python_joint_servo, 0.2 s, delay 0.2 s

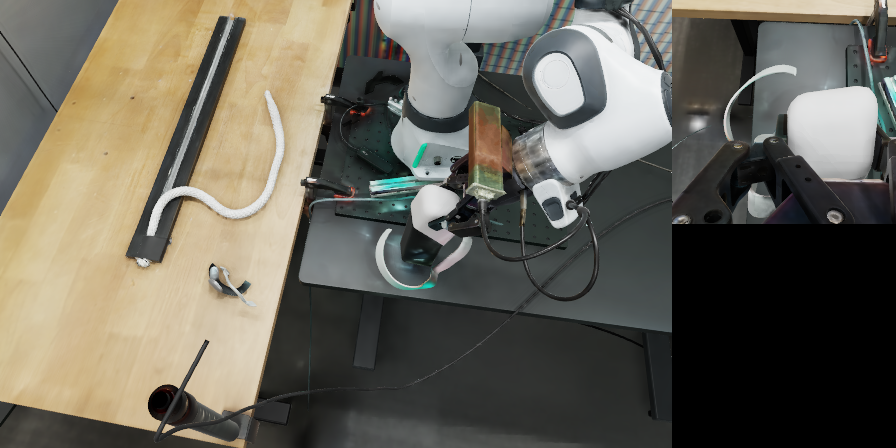R joints 102 -33 27 -173 -23 123 -46, 239 25 192, 7 -58 -81, -100 -7 -3, 57. Camera 645 -53 887, -44 -9 -89, -21 98 0
arm.servo_j([1.777, -0.581, 0.469, -3.022, -0.396, 2.154, -0.800])
arm.gripper.move(0.057)

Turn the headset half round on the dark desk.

arm.servo_j([1.755, -0.525, 0.482, -3.021, -0.422, 2.197, -0.761])
arm.gripper.move(0.016)
